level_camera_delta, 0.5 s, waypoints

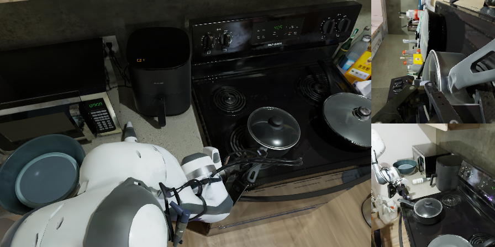R 258 738 377, 90 17 40, -12 98 -13, 44. Camera 887, 0 82 58, 100 0 0

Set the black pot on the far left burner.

R516514514501501502501
